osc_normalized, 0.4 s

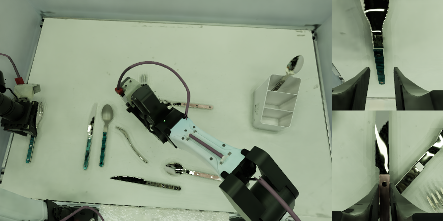R 360 99 29, 43 53 -73, 78 -63 0, 12. L 263 470 39, -8 0 -100, 1 -100 0, 30. Camera 157 -4 749, 28 2 -96, 6 -100 -1

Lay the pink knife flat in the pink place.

[-0.075, -0.324, 0.016, 0.017, -0.023, -0.219, 1.00, 0.064, -0.312, 0.064, 0.008, -0.163, 0.019, 0.32]
